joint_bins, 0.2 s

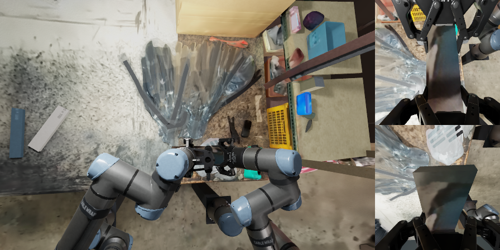R joints -67 -72 -98 -87 117 116, 380 -202 421, 0 49 -87, -100 0 0, 72. L joints -120 -94 -74 -93 73 60, 381 -108 427, -2 -32 -95, -100 2 1, 70. Camera 450 22 1197, 7 -15 -99, -1 -99 15

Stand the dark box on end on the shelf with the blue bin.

129 128 128 128 128 129 91 129 128 131 125 128 129 255
